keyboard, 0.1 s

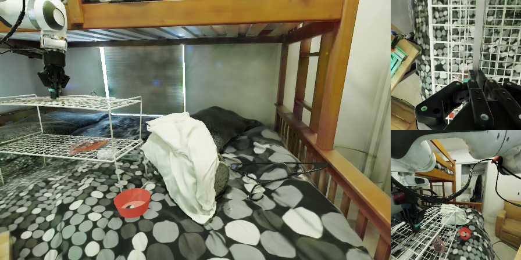R -548 128 876, -6 98 -19, 21 20 96, 9. Camera 501, 0 30 95, 100 1 0

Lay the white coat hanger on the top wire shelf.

> x9
